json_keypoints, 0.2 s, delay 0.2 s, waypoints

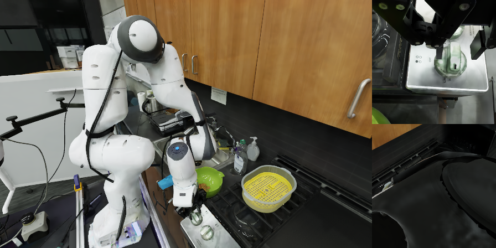R 232 -82 243, 15 -1 -99, -98 -10 -15, 43. Camera -5 -503 912, 41 79 -46, 88 -48 -4
{"arm": {"points": [213.2, -81.1, 361.8, 262.5, -78.9, 248.0, 201.0, -85.1, 238.4]}}

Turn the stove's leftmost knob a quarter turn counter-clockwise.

{"arm": {"points": [258.7, -78.7, 405.5, 309.6, -75.2, 292.5, 248.5, -79.9, 281.9]}}
